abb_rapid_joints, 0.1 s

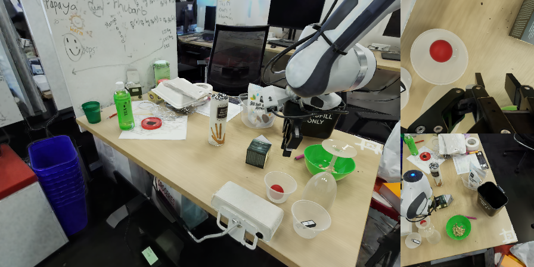R joints 16 23 -19 -132 20 152 120, 519 -41 126, 1 3 -100, 65 -76 -1, 33. Camera 258 521 527, 65 -55 -53, -63 -77 2
MoveAbsJ [15.6,23.2,-18.5,-132.5,19.8,152.5,119.6], vmax, fine, tool0;
g_MoveTo 33.2;

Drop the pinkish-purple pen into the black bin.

MoveAbsJ [10.6,28.0,-17.3,-125.6,19.5,149.2,110.4], vmax, fine, tool0;
g_MoveTo 33.6;
